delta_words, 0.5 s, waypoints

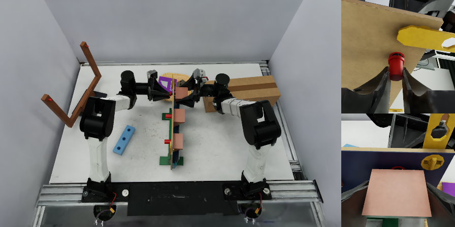R 24 775 557, -100 -2 3, 3 0 100, 64. L -33 771 557, 100 2 -3, 2 -97 22, 16. Camera 959, -2 86 51, 100 2 0

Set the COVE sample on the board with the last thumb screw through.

R right 0 tipaway 0 close 41 L right 6 away 3 tipnear 13 close 16
